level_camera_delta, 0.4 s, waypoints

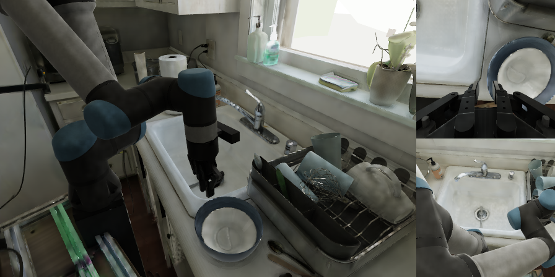R -6 438 439, 6 99 -9, 57 -11 -81, 24. Camera 555, 0 54 84, 100 1 0

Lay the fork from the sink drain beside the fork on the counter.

R503504643506503502501
